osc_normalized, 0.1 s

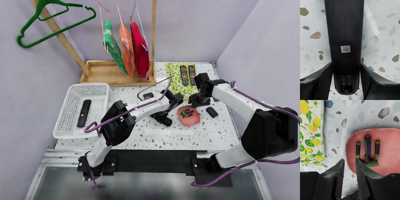R 341 -240 68, 16 -17 -97, -97 -18 -13, 19. L 266 -37 32, 15 25 -96, 86 -51 1, 50. Camera 29 26 703, 47 0 -88, 1 -100 0

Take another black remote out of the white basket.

[0.000, 0.000, 0.000, 0.000, 0.000, 0.000, 0.56, 0.000, 0.000, 0.000, 0.000, 0.000, 0.000, 0.80]
